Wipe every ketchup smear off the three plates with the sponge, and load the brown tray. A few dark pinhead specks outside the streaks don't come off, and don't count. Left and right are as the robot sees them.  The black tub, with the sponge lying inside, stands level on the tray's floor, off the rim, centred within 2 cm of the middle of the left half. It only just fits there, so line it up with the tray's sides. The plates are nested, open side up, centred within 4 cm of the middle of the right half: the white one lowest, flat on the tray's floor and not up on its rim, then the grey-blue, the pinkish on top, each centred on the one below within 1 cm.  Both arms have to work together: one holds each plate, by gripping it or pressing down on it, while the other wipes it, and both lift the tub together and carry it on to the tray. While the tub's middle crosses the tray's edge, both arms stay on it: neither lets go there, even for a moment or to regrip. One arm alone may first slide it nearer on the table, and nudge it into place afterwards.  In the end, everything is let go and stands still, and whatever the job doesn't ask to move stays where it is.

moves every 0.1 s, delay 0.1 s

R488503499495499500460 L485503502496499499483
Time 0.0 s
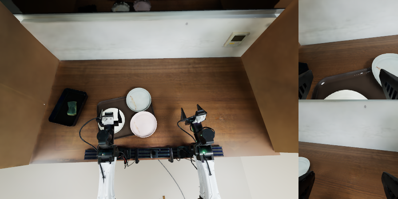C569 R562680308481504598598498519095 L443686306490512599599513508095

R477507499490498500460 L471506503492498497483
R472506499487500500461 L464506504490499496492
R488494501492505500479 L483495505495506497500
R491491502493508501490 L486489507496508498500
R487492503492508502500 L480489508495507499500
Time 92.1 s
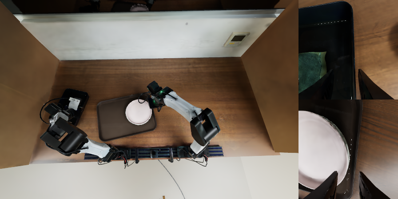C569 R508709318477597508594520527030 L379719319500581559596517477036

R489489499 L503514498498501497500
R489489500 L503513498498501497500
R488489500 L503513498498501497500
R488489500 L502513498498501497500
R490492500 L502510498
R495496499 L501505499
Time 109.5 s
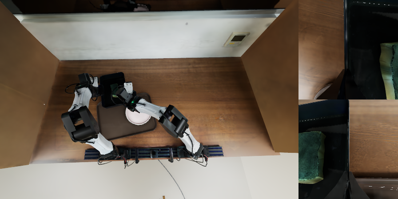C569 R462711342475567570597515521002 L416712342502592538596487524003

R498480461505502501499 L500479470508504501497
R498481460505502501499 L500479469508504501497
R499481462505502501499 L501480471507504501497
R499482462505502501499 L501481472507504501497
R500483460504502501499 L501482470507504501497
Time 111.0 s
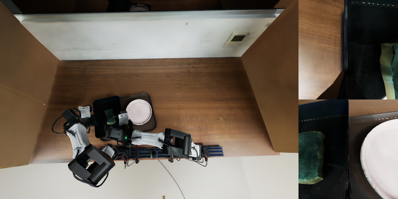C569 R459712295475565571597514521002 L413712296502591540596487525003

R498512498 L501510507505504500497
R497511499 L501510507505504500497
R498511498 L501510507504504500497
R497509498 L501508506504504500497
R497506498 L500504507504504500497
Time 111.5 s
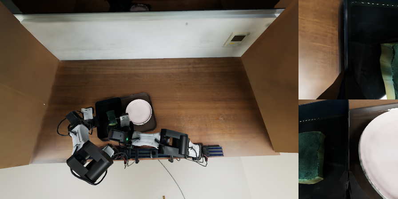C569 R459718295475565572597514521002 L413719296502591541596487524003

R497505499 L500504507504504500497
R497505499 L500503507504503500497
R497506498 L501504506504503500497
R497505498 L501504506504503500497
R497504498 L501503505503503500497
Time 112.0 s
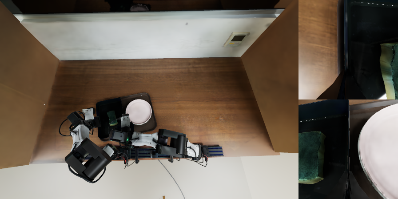C569 R459721296475564573597514520002 L413722297502590543596487523003

R497502497 L500501504502503500497
R497502497 L500500503
R497501497 L500500503
R497502497 L500500503
R497502497 L500500503
R497502497 L500500503
R497501497 L500500503
R497501497 L500500503
R497501497 L500500503
R498501498 L500500503
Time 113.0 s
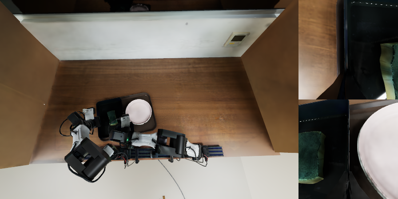C569 R459721296475563574597515519002 L413722297502590543597487522003

R498500498 L501500503
R498500498 L501500503
R498500498 L501500503
R498500499 L501500502
R498500499 L501500502
R498500499 L501500502
R498500499 L501500502
R498500499 L501500502
R498500499 L501500502
L501500502
R498500499500499499515 L501500502501501499519
R498500499500499499515 L501500502501501499519
R500499500499500500510 L501500502501501500513
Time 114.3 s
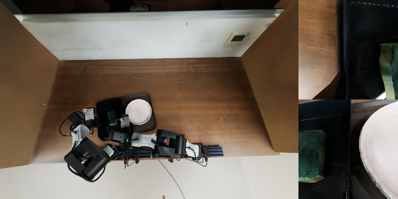C569 R458722294474563573597514522011 L413722297503590543597486521015

R504496509499504502500 L499498502
R504495509499504502500 L499498501
R504495509499504502500
R503495507499503502500
R503495506500503502500
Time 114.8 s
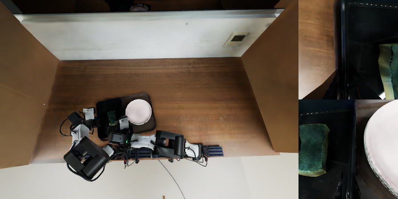C569 R458723293474564572596513524016 L413722298504590544597486521021

R503495506501503502500
R502494505501503501500
R503475504 L499483500
R502454503 L499469500
R498441503502501504500 L496455502
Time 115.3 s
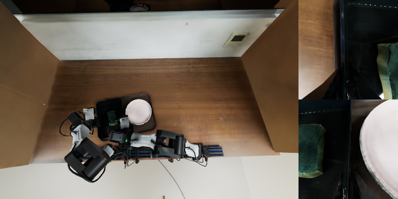C569 R460720293478567571597510521016 L415720296506591542597484521021

R494435503503501507500 L491448507503499503500
R509451498503500505500 L491456507503499503500
R525468493 L492467506503500502500
R531481491 L494478504
R534492490501501497500 L489480502
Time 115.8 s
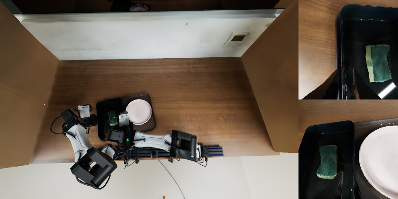C569 R463700293472564572596518521016 L414706297504590544597486520021

R531497490502501497500 L485480501
R528500489502500497500 L483480501
R524499489502499497500 L485484501
R520499490502499497500 L487488501
R518500492502500497500 L489490501
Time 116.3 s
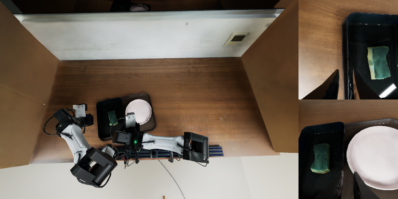C569 R470697291473564572596518520016 L410700296502589545597487521021

R516502492502500497500 L490490501
R516502493502500497500 L491490501
R516502493502499497500 L491491501
R516501493502499497500 L491491501
R514502493502499497500 L492492502
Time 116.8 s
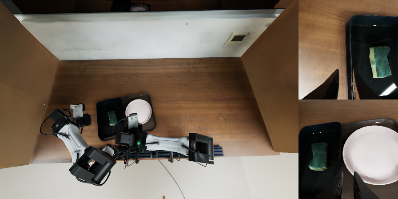C569 R474696289474564572596518520016 L407698296503589545597487520021

R511504494502499497500 L494494502
R509505495502499497500 L495495502
R508506495502500497500 L495495501
R508505495502500497500 L496496501
R508505496503499497500 L496496502
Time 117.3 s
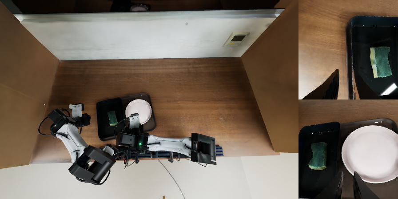C569 R476696289474564572596517520016 L407698296503589545597487520021

R506504497502499497500 L497496502
R503501499 L498498501
L498499500
hold
hold
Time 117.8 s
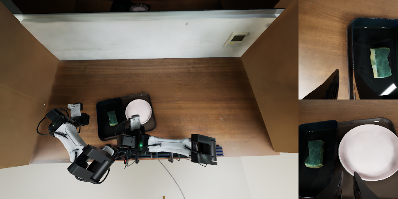C569 R477697288475564573597515520016 L406697296503589545597486520021

hold
hold
hold
hold
hold
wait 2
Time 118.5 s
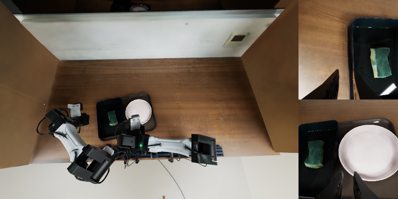C569 R477697288475564573597515521016 L406697296503589545597486520021

hold
hold
hold
hold
hold
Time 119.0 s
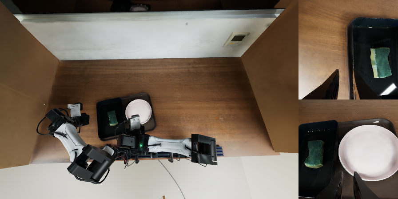C569 R477697288475564573597515521016 L406697296503589545597486520021

done
